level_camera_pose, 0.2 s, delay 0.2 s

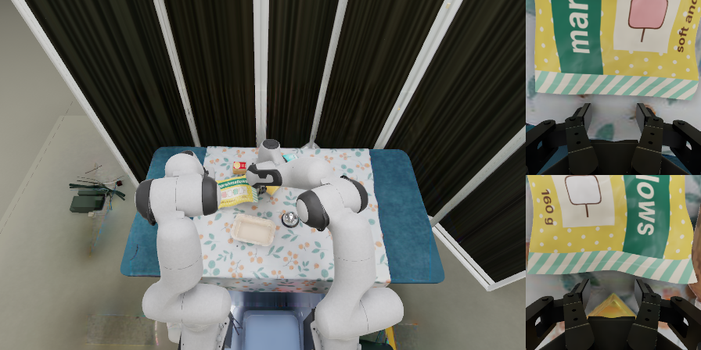R -8 1226 765, -13 99 -2, -11 0 99, 51. L -282 1227 712, 7 100 2, 21 0 -98, 51. Camera 1248, 0 83 56, 100 0 0
R498807441487599498489500599051 L429807428507600502521500402051

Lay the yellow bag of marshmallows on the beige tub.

R495807441487599498489500599051 L432807428507600502521500402051
